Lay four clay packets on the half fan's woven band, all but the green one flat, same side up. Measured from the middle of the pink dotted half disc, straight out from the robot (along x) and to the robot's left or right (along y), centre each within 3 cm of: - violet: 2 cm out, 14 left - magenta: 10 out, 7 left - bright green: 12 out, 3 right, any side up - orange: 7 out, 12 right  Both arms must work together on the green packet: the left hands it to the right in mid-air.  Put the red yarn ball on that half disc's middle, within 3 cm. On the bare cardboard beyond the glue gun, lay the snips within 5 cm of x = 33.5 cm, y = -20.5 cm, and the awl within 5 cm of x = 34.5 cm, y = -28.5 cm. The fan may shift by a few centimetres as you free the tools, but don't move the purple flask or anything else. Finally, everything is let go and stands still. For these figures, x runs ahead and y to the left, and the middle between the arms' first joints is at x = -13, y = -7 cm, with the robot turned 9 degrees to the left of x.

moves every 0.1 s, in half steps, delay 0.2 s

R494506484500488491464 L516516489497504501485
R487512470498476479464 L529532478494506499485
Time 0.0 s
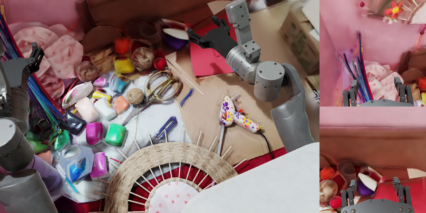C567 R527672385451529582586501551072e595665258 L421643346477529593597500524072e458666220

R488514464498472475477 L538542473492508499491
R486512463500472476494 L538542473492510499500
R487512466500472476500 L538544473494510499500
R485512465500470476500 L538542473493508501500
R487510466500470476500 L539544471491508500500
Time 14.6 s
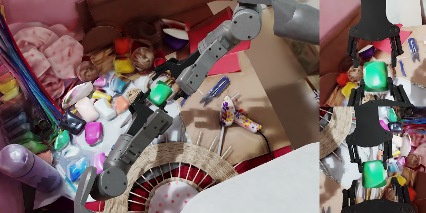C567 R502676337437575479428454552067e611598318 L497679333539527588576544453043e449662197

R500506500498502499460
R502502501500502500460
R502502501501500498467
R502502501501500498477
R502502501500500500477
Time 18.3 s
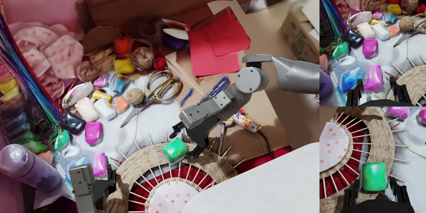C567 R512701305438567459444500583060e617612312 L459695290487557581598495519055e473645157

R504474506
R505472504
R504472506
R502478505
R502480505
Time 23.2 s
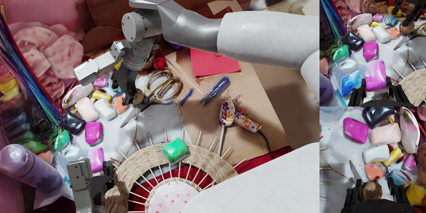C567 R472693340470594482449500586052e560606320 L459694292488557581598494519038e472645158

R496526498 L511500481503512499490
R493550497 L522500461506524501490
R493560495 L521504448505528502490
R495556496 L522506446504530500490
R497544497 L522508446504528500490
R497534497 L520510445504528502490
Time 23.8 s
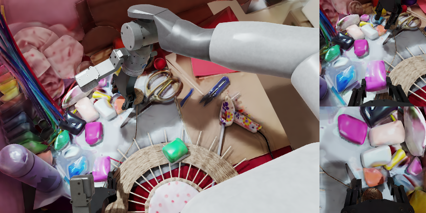C567 R471703340470594483449500586052e557610318 L464693284506552585600493498038e465635151

R498518499500502500463 L522510446504528502490
R499506497500500500463 L519510447504526500490
R498502499500500500475 L516516455503522499490
R500502500500500500479 L512522464502518501490
R501502498500500500479 L509528475502514501490
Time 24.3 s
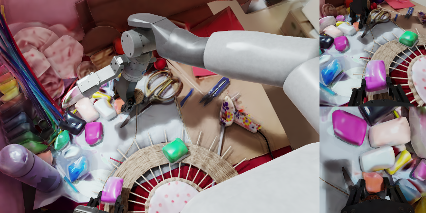C567 R470707340470594483450500586036e555613316 L470695271526548584596493474038e458623146

R501502498500500500479 L505534483502508501490
R500486500 L503530493
R500470500 L501524498
R499474502e513498506 L501512503
R499476502e511500505 L501504503500500500520
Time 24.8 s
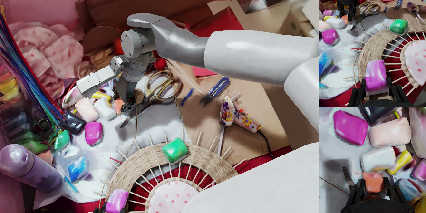C567 R471704339471594483450500586036e556612317 L471701268532547582594494467038e456622147

R497478497 L500502500500500500520
R498476499 L500502500500500500515
R497478501
R497480501
R499480502
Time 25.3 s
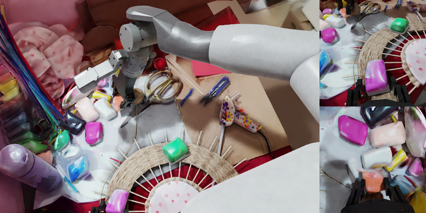C567 R470700339471594483450500586036e558611318 L471702268532547582594494467056e456623147

R500482500
R499482502 L502498501
R498488499
R497492501
R497496501
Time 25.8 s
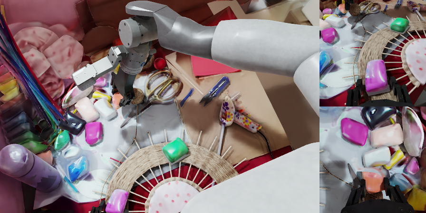C567 R471696339471594483450500586035e559609319 L471702268532547582594494467057e456624147

hold
hold
hold
hold
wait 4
R518488488500490500490 L498480499
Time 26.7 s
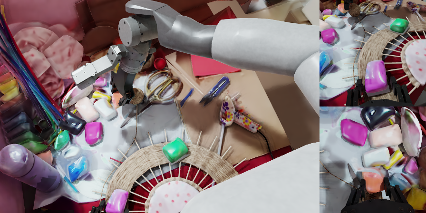C567 R470696339471594483450500586035e559608319 L472702268532547583594494467057e456623147

R535478476500478500490 L498458499
R548486475500470500490 L489440506511496500500
R550496472501466498490 L480434511519490502500
R552502471501464498490 L472436514523484502500
R551502468500464500490 L468436518525480502500
R552504471501464498490 L467438520528478501500
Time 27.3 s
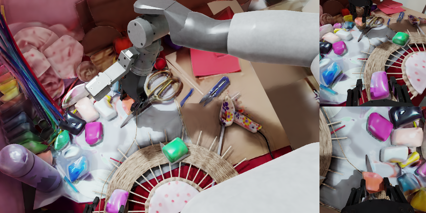C567 R479692332475594476430500572035e566604321 L469689270527539588596497472057e459618144

R552504471501464498490 L467438520530480502500
R551504470500464500490 L468442518530480502500e557520499
R553504469500464500490e520472504 L468442518531480503500e559526504
R553502469501464498490e515468505 L467440520532478501500
R553502473503464499490 L466440522530478500500
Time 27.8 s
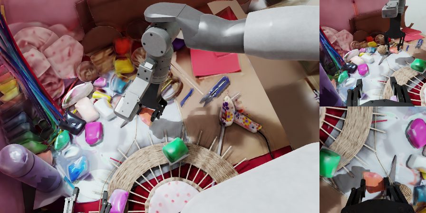C567 R492693324484594468410500544035e573601323 L461672275509514599599505490057e471620143

R552502471501464498490 L466440522530480502500
R553502469501464498490 L465438520531480503500
R551502470500464500490 L461440518531478503500
R551504470500466500490e508470501 L459442519530480502500
R532502482501480498490e497468501 L475464513520488500500
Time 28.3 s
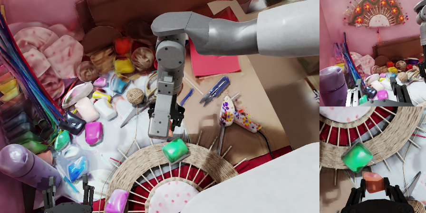C567 R504693316496594466401500511035e577596324 L452656279490486599599507511057e482628146

R531500483501480498490 L471464511519488502500
R537502475500470500490 L458452512523484502500
R532504482500478500490 L467460510519488502500
R530502481500480500490e501476498 L464464508519488502500
R537502475500472500490e499472497 L452456509523484502500e485538528
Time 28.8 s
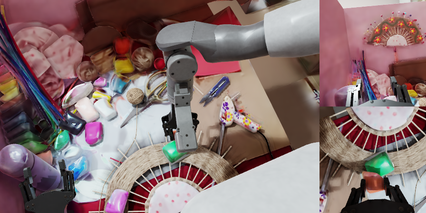C567 R514693309505594466401500485035e578591324 L442644283476466591596504527057e486638153

R532502482501478498490 L460462506519488502500e480530522
R534500478500476500490 L470468509514492502500
R545502472500466500490 L460468506517490501500
R550502465498464499490 L472478503513494501500
R548502466498466499490 L491492500
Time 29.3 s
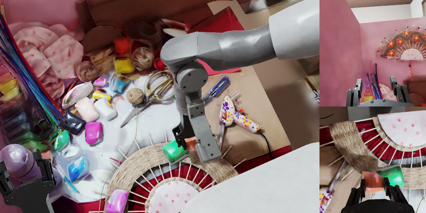C567 R523693304514594469408500460035e579587324 L432635284467452581593499537057e485645157

R529502480500480500490e503486499
R523508482500484500490e501492498 Le483498495
R527512484500480500490 Le481496494
R522510481498486499490
R516514488498492499490
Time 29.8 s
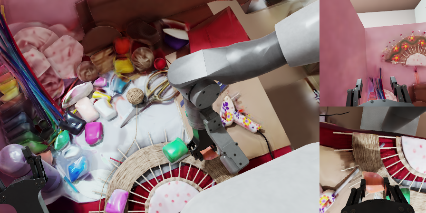C567 R531694299520594473419500442035e581585323 L431634284466450580592499538057e483647159

R513518490500494500490
R511520490498496499490
R508516492498496499490
R506516496
R503516497
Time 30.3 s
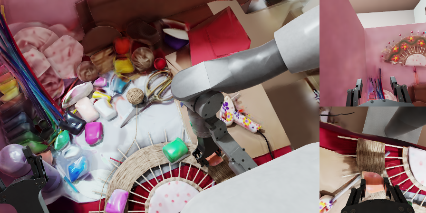C567 R534698296522594474423501436035e581588324 L431634284467450580593499538057e482647159

R502516496e506522501
R502514496e508520501
R501506498499502502524
R502502501500502500524
R501500498500500500517
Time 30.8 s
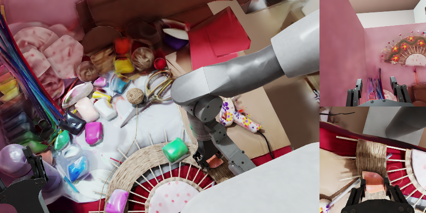C567 R534701296523594474424500435037e581591324 L431634284467450580593499538057e482647159

hold
hold
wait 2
R497480501
R496458505
R477458512507502505460
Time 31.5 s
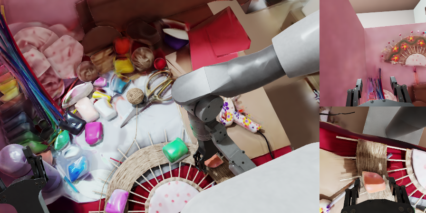C567 R534700296523594474424501435057e581590324 L431634284467450580593499538057e482647159

R463468514511506509460
R452482514515506511469
R447490516517506512488
R444496512517506512500
R442500513518506513500e467488496
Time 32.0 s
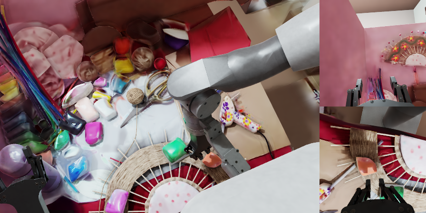C567 R525693299515598483421502439014e580585323 L431634284467450580593499538057e482647159

R441500511518504513500e465490495
R443500514518504513500
R442500513518506513500
R442502512518506513500
R442502512518506513500
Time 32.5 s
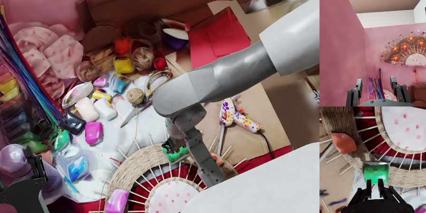C567 R510693304502600501417502445013e572584322 L431634284467450580593499538057e482647159

R442502512517506512500
R442502513517506512500
R446502513517506512500
R467502505510504507500
R474502504508504506500
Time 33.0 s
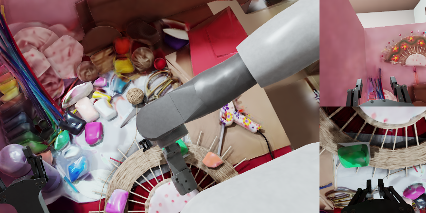C567 R494693308491598518413501450013e563585321 L431634284467450580593499538057e482647159

R470502509510504507500
R473502506509502504500
R478502505507502503500
R488502503e496514500
R490502502504502502500e499516502
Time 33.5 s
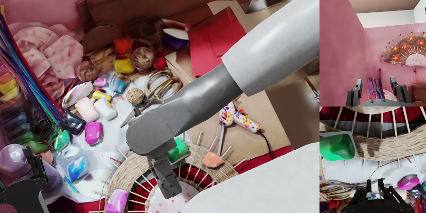C567 R488693309487596525412501452013e558587320 L431634284467450580593499538057e482647159

R488502501
R486502502503502503500
R485500504505502504500
R486502502505502504500
R492502503
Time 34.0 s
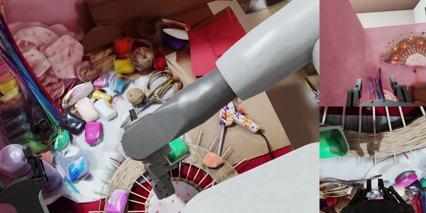C567 R484693310485594529411500454013e557589319 L431634284467450580593499538057e482647159

hold
hold
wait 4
R483500484500486500500
R468498468500472500500
R462496461500466500500
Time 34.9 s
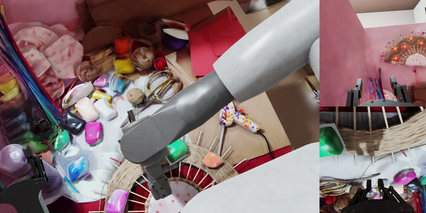C567 R482694309483594530413500451013e555589319 L431634284467450580593499538057e482647159

R461496465500466500500
R463498466501468498500e487522494
R462500468503470499500e490532498
R467510466497478501500
R473518473497480501500
